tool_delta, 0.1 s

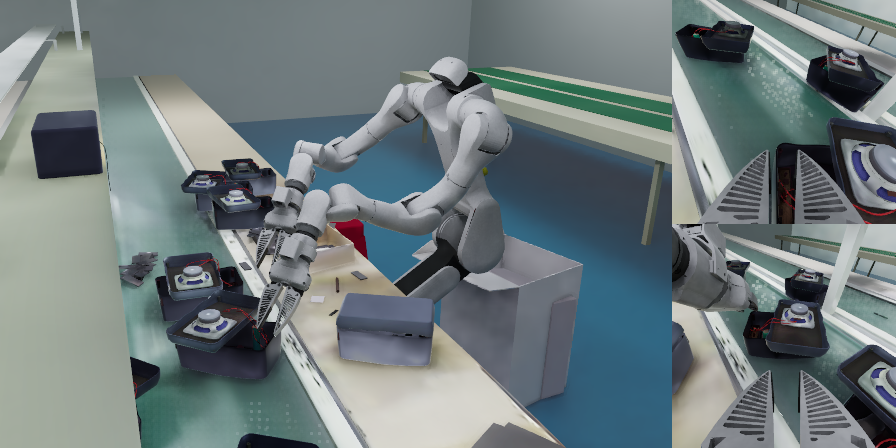R -189 709 1625, -27 59 -76, -96 -8 27, 35. L -158 751 1353, -34 65 -68, -94 -17 30, 33. Camera 869, 0 34 94, 100 0 0

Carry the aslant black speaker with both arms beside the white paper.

R500500500500500500501 L505495505487497514503
